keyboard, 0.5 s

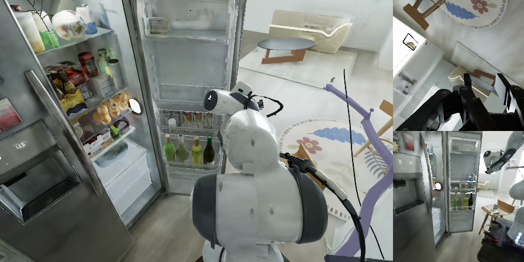R 265 554 787, 66 50 57, -74 56 36, 36. Camera 1762, -1 66 75, 100 1 0

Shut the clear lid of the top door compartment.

> a46 r107 w11 k3 q9 l9
